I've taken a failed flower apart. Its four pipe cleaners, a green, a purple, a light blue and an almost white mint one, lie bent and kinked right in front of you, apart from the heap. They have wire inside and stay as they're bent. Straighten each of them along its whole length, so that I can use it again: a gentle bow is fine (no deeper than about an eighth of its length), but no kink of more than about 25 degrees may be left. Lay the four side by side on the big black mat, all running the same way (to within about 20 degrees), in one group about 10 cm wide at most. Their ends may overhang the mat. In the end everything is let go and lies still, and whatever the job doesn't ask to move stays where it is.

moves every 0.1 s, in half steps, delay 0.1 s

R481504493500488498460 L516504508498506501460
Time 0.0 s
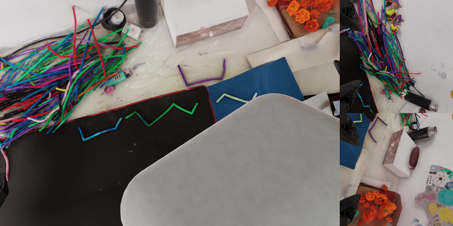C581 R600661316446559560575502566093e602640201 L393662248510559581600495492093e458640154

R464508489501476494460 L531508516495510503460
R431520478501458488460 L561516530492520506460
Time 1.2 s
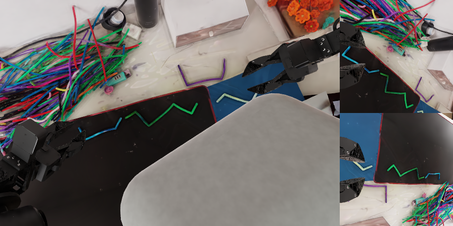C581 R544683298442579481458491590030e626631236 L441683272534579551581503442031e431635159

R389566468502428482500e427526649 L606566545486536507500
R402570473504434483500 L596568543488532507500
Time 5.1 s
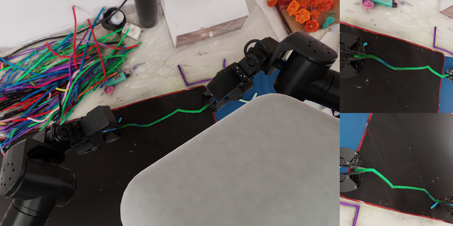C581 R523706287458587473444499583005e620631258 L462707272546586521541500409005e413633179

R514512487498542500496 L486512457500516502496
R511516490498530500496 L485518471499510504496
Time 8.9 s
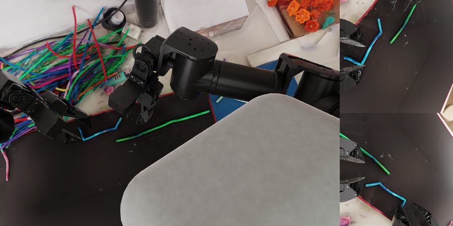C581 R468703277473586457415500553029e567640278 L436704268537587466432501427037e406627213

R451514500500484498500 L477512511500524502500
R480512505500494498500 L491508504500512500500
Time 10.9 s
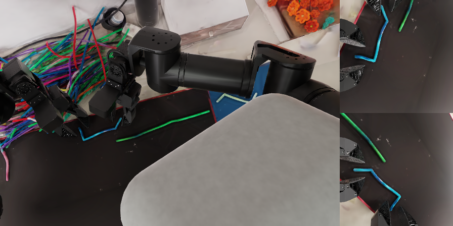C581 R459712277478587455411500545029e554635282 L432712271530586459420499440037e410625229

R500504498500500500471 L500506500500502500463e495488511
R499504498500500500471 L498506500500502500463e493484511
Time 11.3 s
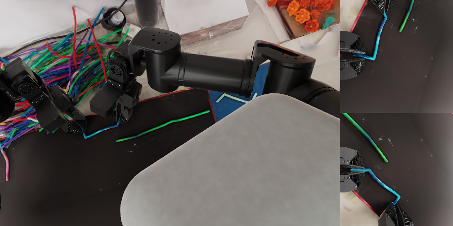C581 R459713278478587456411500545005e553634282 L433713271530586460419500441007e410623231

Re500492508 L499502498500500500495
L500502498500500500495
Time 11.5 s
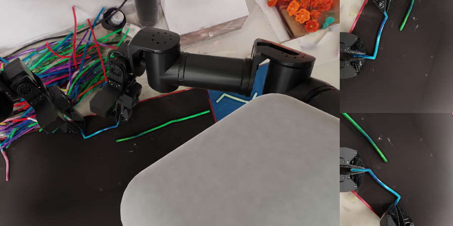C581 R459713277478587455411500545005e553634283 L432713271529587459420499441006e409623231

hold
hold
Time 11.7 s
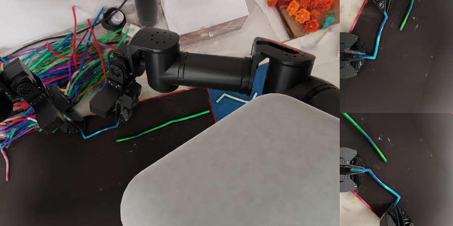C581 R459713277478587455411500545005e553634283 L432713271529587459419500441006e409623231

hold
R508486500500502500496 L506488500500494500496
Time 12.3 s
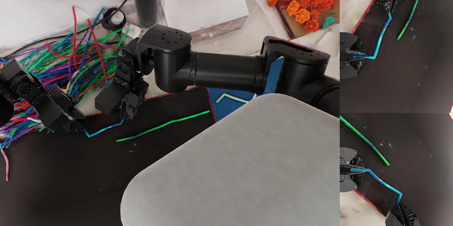C581 R465708279474587458415500553005e563635284 L437709272535586464429499429005e405621223

R582486502498532501496 L556484498500450500496
R585492505500534502496 L557490494500448500496
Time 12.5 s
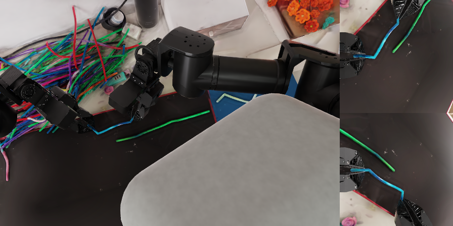C581 R472706280469587461422500562005e574637282 L443708273542586472444500417005e401620216

R587496508500536500496 L557494494500446500496
R587502506498534500496 L558498492500446502496
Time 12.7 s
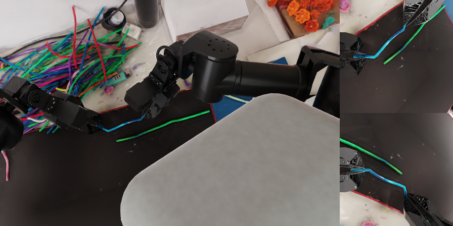C581 R480705281464587466430499572005e585638279 L450707273547586481462501408005e399619209

R587504508498534500496 L556500491498448501496
R586506509499536498496 L556502491498448501496
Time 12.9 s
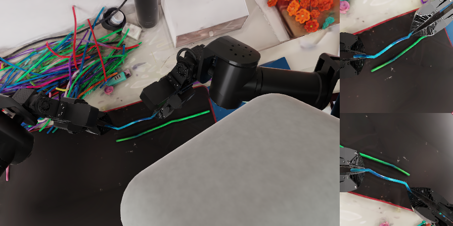C581 R488705282459586470439499580005e594638275 L457706274551586491481501402005e398618204

R586510509499536498496 L554506491497448503496
R582514510499534498496 L550510490497452503496
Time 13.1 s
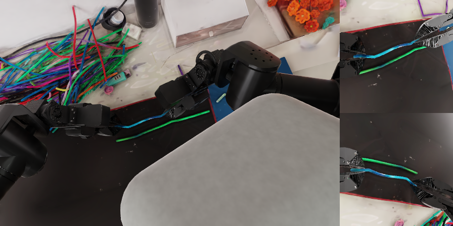C581 R496705283455586476450498586005e602638271 L464707274552586501500501400005e398618200

R580516512497532497496 L547512493498454501496
R563520512499524496496 L530516495498466501496
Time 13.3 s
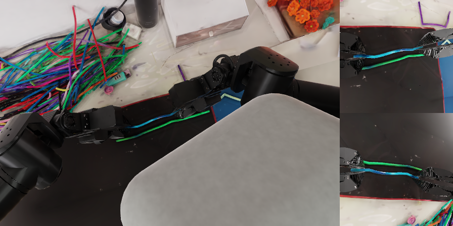C581 R502706283452586480459499591005e609637266 L470707273551585509517500401005e399620198

R548522512499518496496 L514518495497478503496
R529524509499510496496e510504478 L496522499499488504496
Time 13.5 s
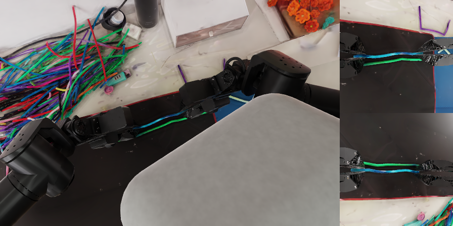C581 R507707283451586482466500594004e613636262 L475708273551585514527500404005e401623197

R518524511501506496496e501506486 L487522501499494504496e510514492
R508522508 L483522502497496505496e509512496
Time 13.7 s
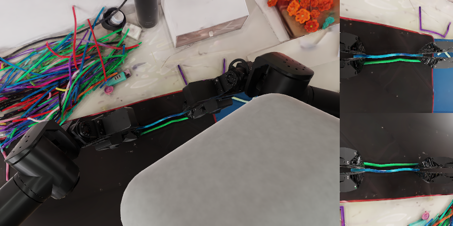C581 R508709284451586483468500595004e614636260 L476709273550585515529500404005e402624196

R506518508 L485518502497496505496
R505512505 L485512502
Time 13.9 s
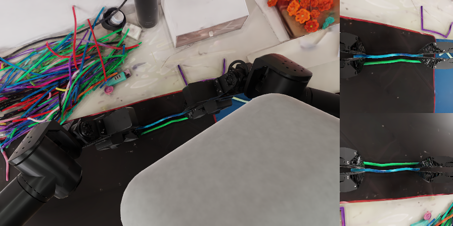C581 R508710284451586484468500595004e613637260 L476711273550585515530500405005e403626196

R507508506 L485508500
R506504508 L485506500
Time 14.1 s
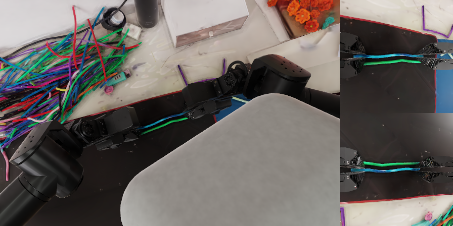C581 R508711284451586484469500595004e613637259 L476711273549586515530499405005e403626196

R506504508 L485506502
R507504506 L485506502
R507506506 L485506500
R507504506 L485504500
R507504506 L485504502
R506504508500502498514 L485506500500500502514
R506504508500502498510 L485506500500500502510
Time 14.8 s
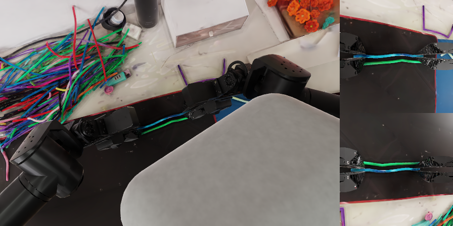C581 R508711284452586484469500595005e613637259 L476712273549586515530499405006e403626196

R505504505500500498508 L485504500499498504508
hold
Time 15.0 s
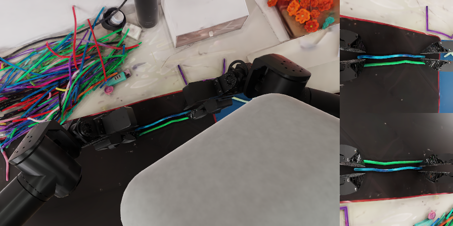C581 R509712285452587485470500595012e613637259 L474713273548586515531499405013e403626196

hold
hold
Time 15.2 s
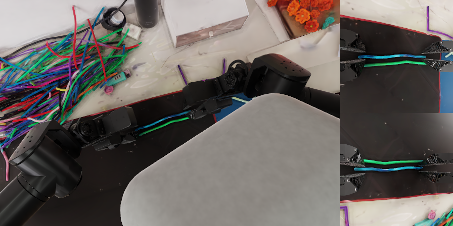C581 R509712285452587485469500595013e613637260 L474713273548587515531499405014e403626196

hold
R503484503500496498500 L504480507502506500500
R508468510502492499500 L509462513503512503500
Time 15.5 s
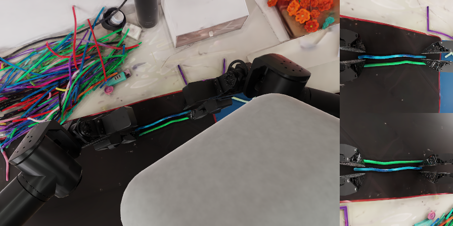C581 R509711285453587484469500595013e613637260 L474712273548587515531499405014e403626196

R525460539509470496500 L529454540505534512500
R543462558515450491500 L548456562508556518500
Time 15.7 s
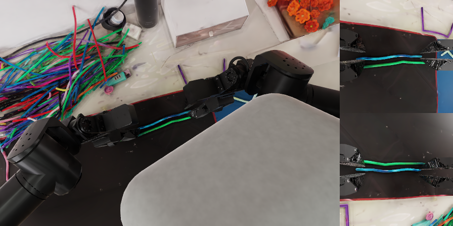C581 R511708285454587482462500593013e614635263 L475708275546588512524501403014e403626200

R558476583519442488500 L568464583512568519500
R559486583517436488500 L565480585511572523500
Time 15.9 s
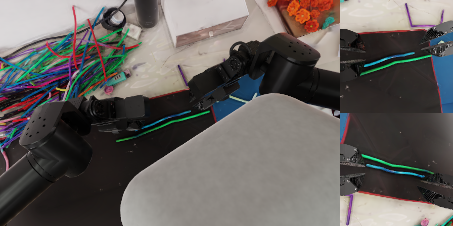C581 R515704291461589478445496583013e615630269 L480704282542590505502505400014e405627212

R565496587518438486517 L563492584511572523518
R562498588517438488517 L563496586511572523518e578492631
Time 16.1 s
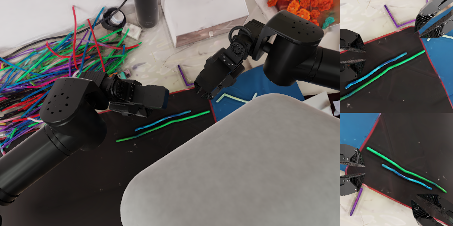C581 R521703298470592475426495567015e615625275 L487702290535593498475507403016e411627226

R561502586517438488513 L561504586510572525514e592486626
R558506587517440488505e460488544 L565506587510572525506
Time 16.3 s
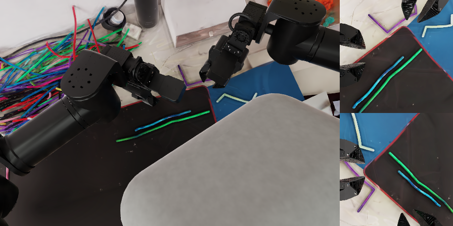C581 R528703306480595474412494547027e613622281 L493702298526596494450508414029e418626239

R552510579517442488500e457492541 L558510583510566525500
R548514572515446489500 L552512579509562523500
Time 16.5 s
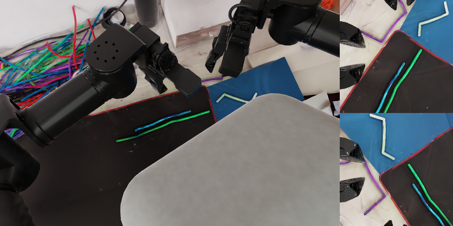C581 R534704314490597477403496525029e609621285 L500703306516598492429506430031e429623251

R534514554510462492500 L535516556506544516500
R523516539507476496500 L522516543505528512500
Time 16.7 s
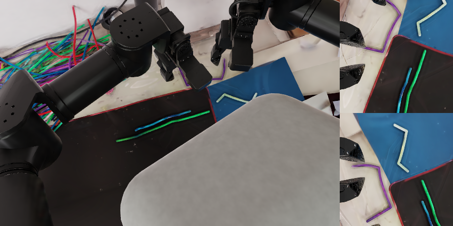C581 R539706320497598481400499507030e605620288 L505704313508599492416503446032e440619259

R508510517502488499500 L506514518502514507500
R501502504 L503504505
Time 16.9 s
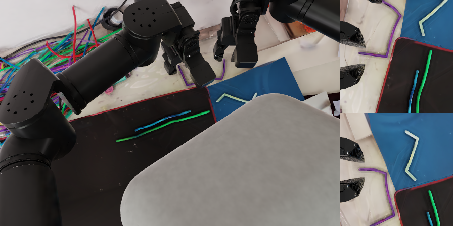C581 R541707324500598483400500500030e603619290 L507706316504600493412500453032e445617262

hold
hold
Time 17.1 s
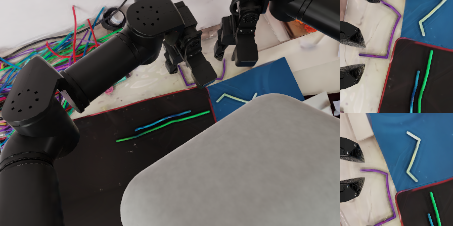C581 R541707324500598483400500500030e602619291 L507706317504600493411500454032e447617263

hold
R499508498500492500500 L500512506
R500518494500486500500 L501524513500502502500
R499528496500490500500 L501536511
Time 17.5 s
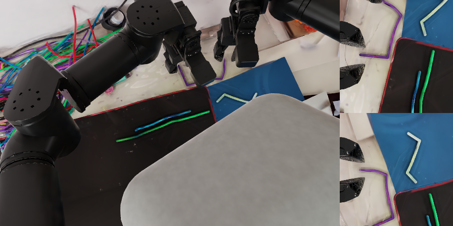C581 R541708324501598483400500496030e601619291 L507707318503600493411500454032e448617263

R499532498 L503542505
R500526500 L500534500
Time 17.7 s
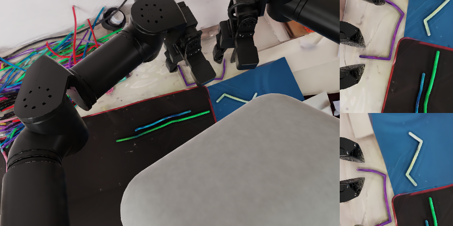C581 R541711323501598483400500493030e600620291 L507711319503600494411500455032e451617264

R500518498 L501524494
R500514498 L501514496
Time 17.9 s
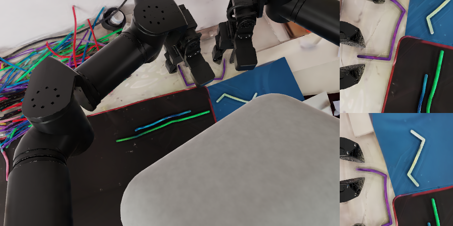C581 R541713324501599483400500493030e599620291 L507714319502600494411499455032e453617264

R499512496 L503510497
R501508496500498500470 L503508497500502500468
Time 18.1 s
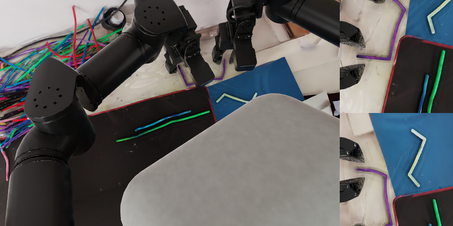C581 R541714324501599483400500493030e598621291 L506715320502600494411499455032e454618264

R501508496500498500470 L503508497500502500468
R500506498500500500479 L503506495500502500477
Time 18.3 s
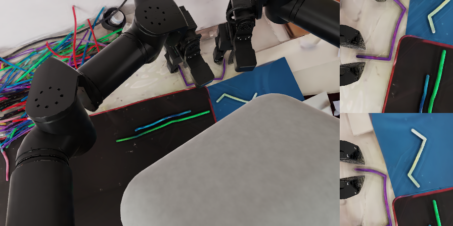C581 R541715324501599483400500492014e598621291 L506715320502600494411499455015e454618264

R499504498500500500495 L503504495498500500495
R499504498 L503504495
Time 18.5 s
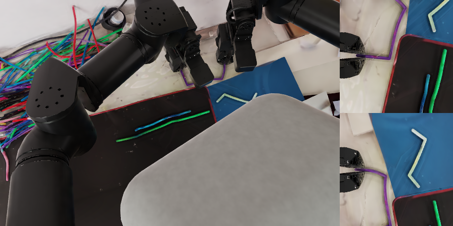C581 R541715324501599483400500492005e598621291 L506715320502600494411499455005e454618264

R499504498 L503504495
L505502495
L505502497
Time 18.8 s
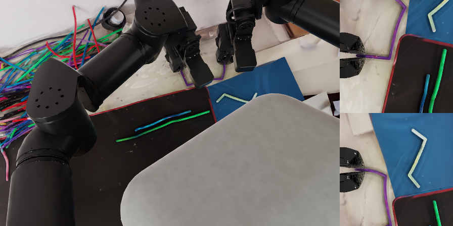C581 R541715324501599483400500492005e598621291 L506716319502600494411499455005e454618264

L503502497
L503502497
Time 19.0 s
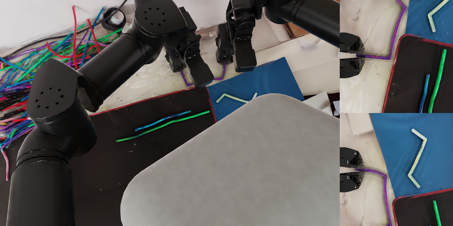C581 R541715324501599483400500492005e598621291 L506716319502600494411499455005e454618264

L503502497
R498486493500506500496 L496486493500494500496
R495470488500510500496 L487470486500488500496
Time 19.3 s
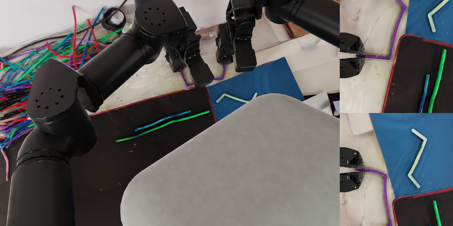C581 R541714323502599483400500493005e599621291 L506715319502600494411499455005e453618263

R484464473500526502496 L463462468500470498496
R477466461500540502496 L440462450500452498496
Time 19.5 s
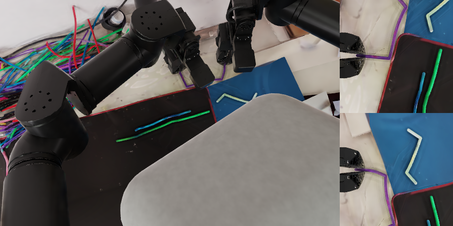C581 R540711322501599483400501499005e602621290 L504712317502600494414498449005e447620261

R473478444500544502496 L430474433501444496496
R471486443500546502496 L429482430500442498496
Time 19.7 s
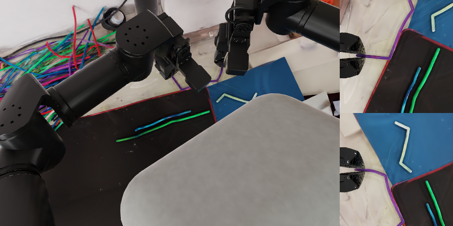C581 R537708319498599484401500515005e606621286 L497709312503600495426499433005e436622255

R470494441498548501496 L425490428500440498496
R471496445498548500496 L427492428500438498497
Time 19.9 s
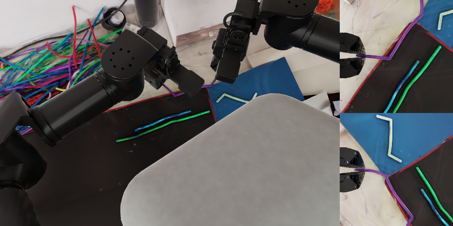C581 R534707314494599484406500533005e610623282 L490708305505600496442499419005e427625247

R467500444500548500496 L430496427499438498497
R464500446500548500496 L431498429498440500497
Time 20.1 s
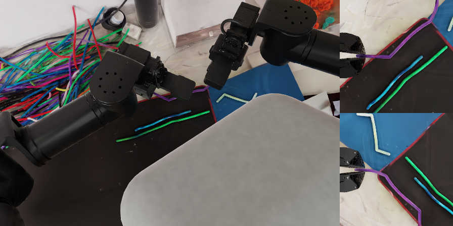C581 R531706309492599486413500550005e611626279 L483707298506600497462500408005e421628239

R460504445498548501496 L429502429500438500497
R460506447498550501496 L432504427500438500497
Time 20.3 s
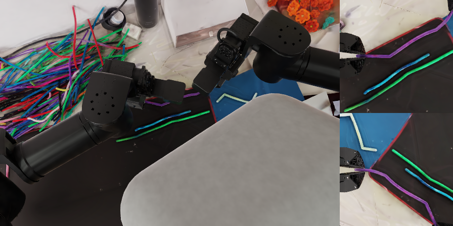C581 R527706304489599488424499565005e610629275 L476707291507600499483500402005e417630232

R462510447498548500496 L436510428498442500497
R463514449499544498496 L439512433498444501497
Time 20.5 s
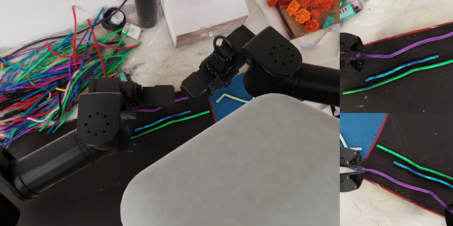C581 R522706299486598490437499577005e607634272 L471708284508600500504500400005e414632225

R474516463498532500496 L451514450500456502497
R485518478500522500496 L463516468500470502497e501516455
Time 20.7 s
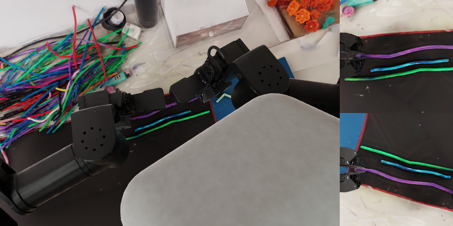C581 R518707294484598491448500585005e603638269 L466709278508600501521500402005e413633219

R498520493500512498496 L477518486500486502497
R502522499 L483520494498492501497
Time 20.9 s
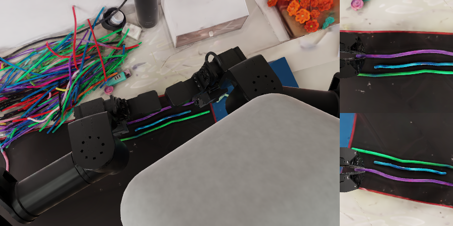C581 R516709292483598492453500588005e601640267 L465710275508600502528500404005e414635215

R505518505 L489516501
R503514503e498496508 L493512504
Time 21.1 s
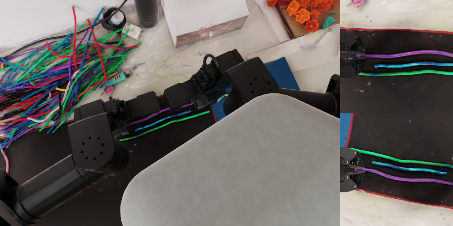C581 R515710292484598492454500589005e600641267 L464712275508600502530499404005e414636214

R503508503e501494511 L493506502
R505504503 L493502502e506508493
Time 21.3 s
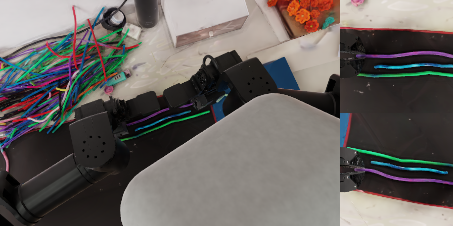C581 R515712292484598491454500589005e600641267 L464713275508600501530499405005e415636214

R505502505 L493500502e506506493
R505502503 L493500502
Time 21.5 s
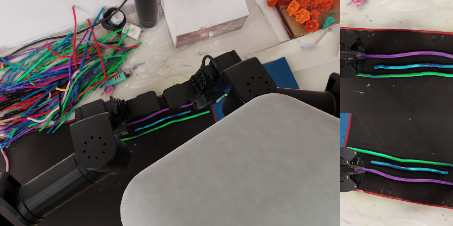C581 R515712292484598492454500589005e600641268 L464713275508600501530499405005e415637214

R505502503 L493500502
R505502503 L495500503
